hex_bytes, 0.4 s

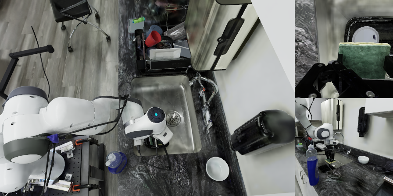R 34 1032 274, 1 100 0, -4 0 100, 67. Camera 1085, -1 89 45, 100 1 0

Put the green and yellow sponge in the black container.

80F99F97880C7F57CAB14
